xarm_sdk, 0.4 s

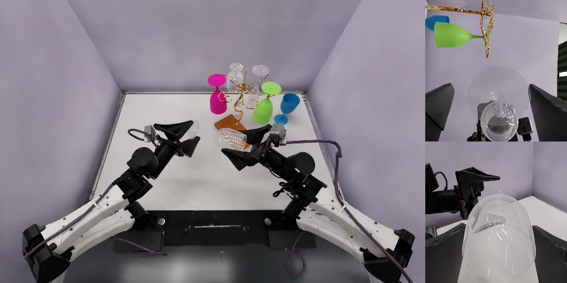R 183 -52 364, 48 83 30, 88 -47 -11, 71. L 245 78 329, 86 -51 5, 5 17 98, 85. Camera -110 10 853, 51 0 -86, 0 -100 0
right.set_servo_cartesian([183.0, -51.9, 364.0, -20.2, -71.4, -98.8])
right.set_gripper_position(702)
left.set_servo_cartesian([244.7, 78.1, 329.1, 87.1, 9.9, 58.8])
left.set_gripper_position(841)

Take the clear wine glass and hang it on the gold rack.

right.set_servo_cartesian([181.1, -50.9, 364.9, -18.9, -71.2, -99.4])
right.set_gripper_position(531)
left.set_servo_cartesian([245.0, 76.9, 335.7, 86.2, 10.2, 58.2])
left.set_gripper_position(537)
